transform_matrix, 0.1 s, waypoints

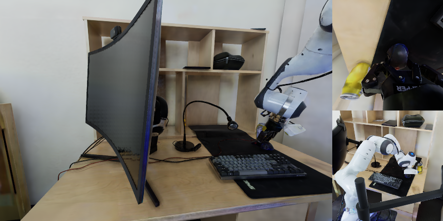R 660 -265 36, 33 11 -94, -30 96 1, 68. Camera 21 417 362, 97 -16 -17, -16 -99 1
matrix: -0.896 -0.296 0.332 0.660 -0.275 0.955 0.109 -0.265 -0.349 0.006 -0.937 0.036; gripper: 0.068

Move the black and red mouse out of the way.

matrix: -0.902 -0.288 0.323 0.671 -0.270 0.957 0.102 -0.262 -0.338 0.005 -0.941 0.031; gripper: 0.028
